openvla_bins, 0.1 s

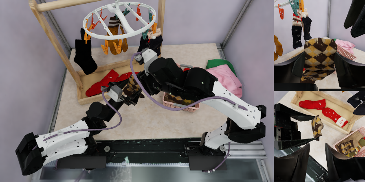R 37 -31 669, -52 -24 82, 74 -61 29, 40. L -12 -28 749, 63 -78 6, 75 58 -33, 72. Camera 955, -4 -48 -88

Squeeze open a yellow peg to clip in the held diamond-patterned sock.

127 127 127 129 127 125 116 128 128 128 127 128 128 183
